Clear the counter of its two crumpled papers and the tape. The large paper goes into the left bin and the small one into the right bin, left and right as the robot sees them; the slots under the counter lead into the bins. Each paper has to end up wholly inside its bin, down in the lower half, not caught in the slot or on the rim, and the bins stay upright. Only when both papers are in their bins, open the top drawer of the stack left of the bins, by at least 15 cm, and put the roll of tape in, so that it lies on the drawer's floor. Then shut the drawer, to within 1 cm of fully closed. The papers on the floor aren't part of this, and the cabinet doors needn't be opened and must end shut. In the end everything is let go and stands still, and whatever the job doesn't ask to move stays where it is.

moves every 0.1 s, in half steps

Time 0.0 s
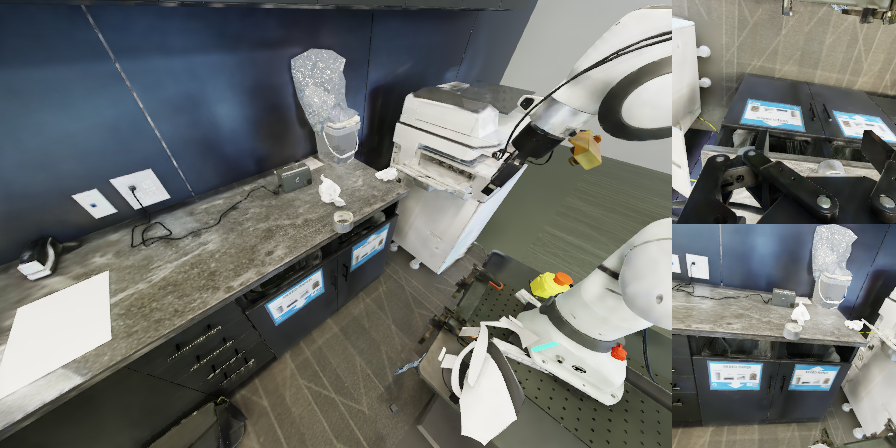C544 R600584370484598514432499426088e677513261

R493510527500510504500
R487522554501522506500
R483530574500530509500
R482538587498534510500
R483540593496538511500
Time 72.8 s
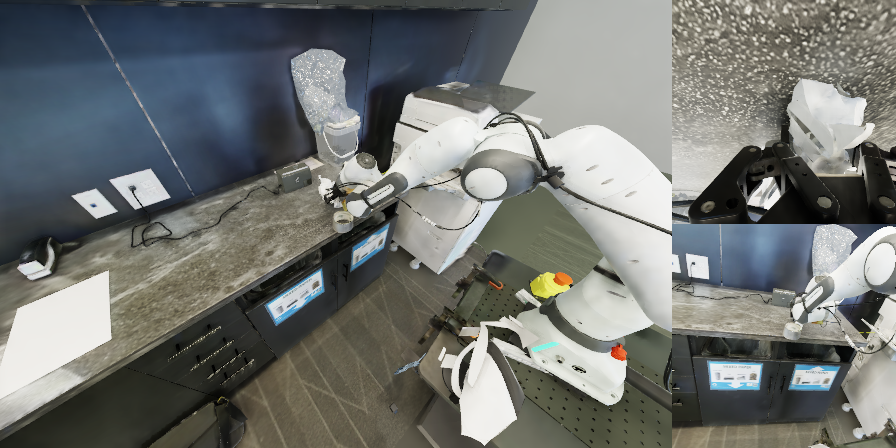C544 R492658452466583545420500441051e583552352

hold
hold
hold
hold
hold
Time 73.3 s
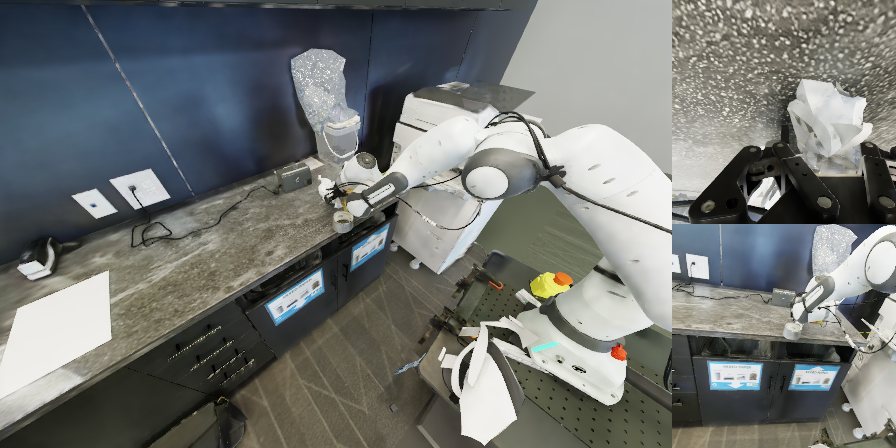C544 R492658451466583545420500441051e583552352

hold
hold
hold
hold
hold
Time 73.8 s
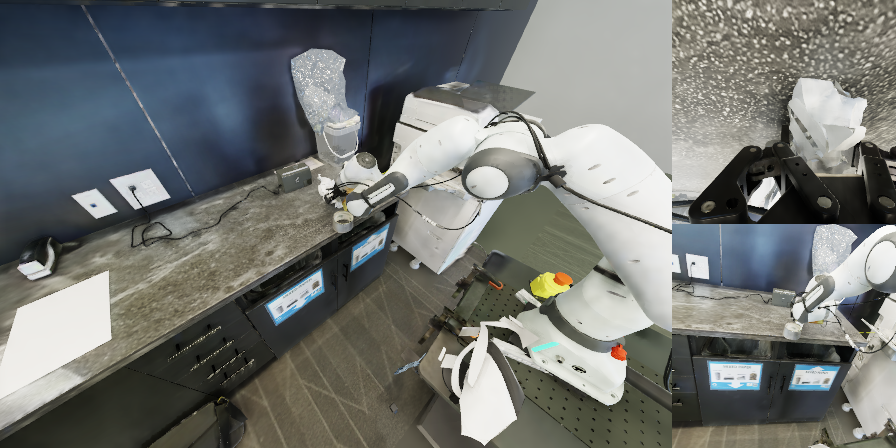C544 R492658451467583545420500441051e583552352

hold
hold
hold
hold
hold
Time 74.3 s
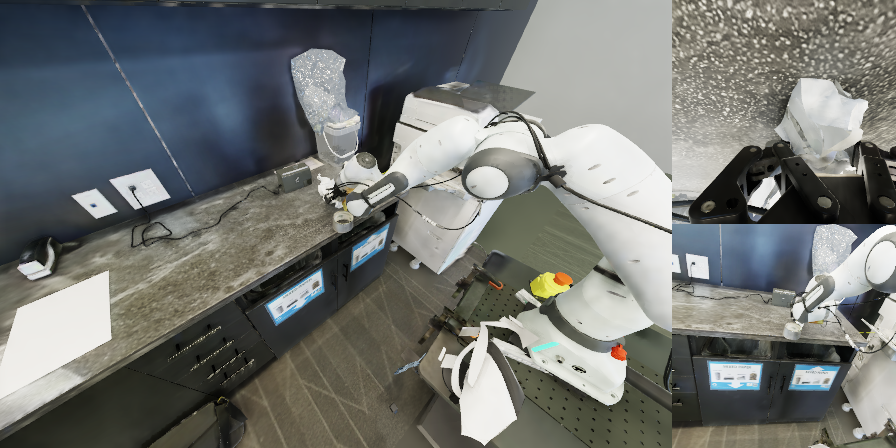C544 R492658451467583545420500441051e583551352

hold
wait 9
R498490501
R498480501
R500468500
R503462497
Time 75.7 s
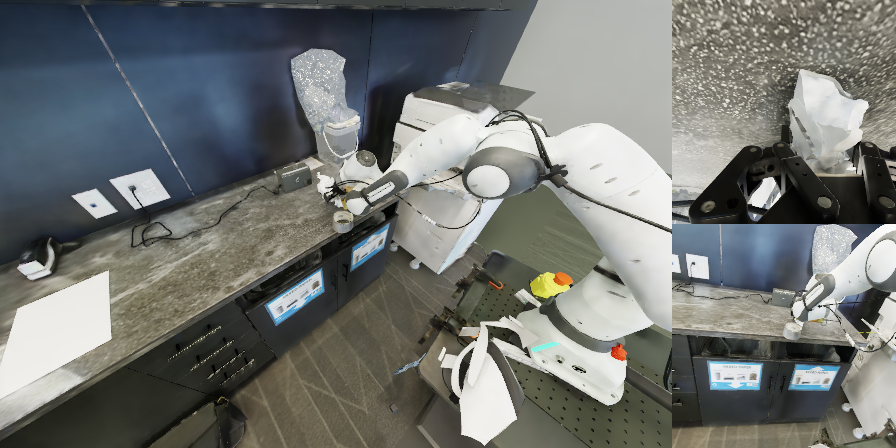C544 R491655452466583545420500441051e583550351

R506450489
R509444481
R512440473
R515438465
R518456468
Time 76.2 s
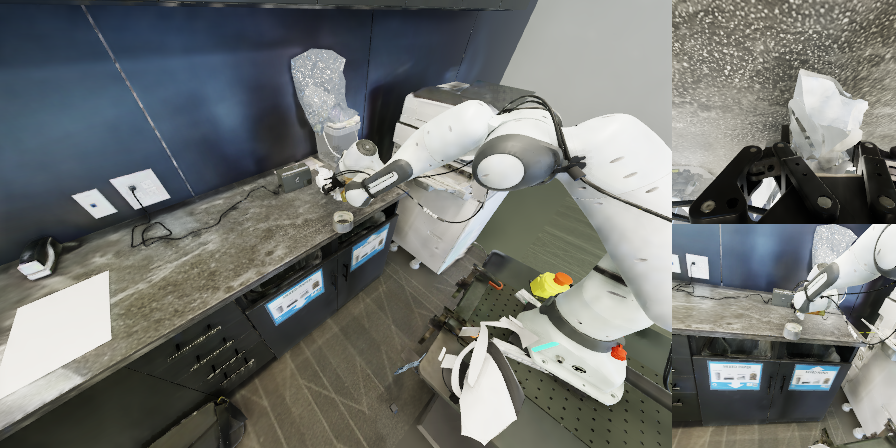C544 R490645451465582546420499441051e585544350

R521476473
R521492479
R519502485
R517504488
R512500492
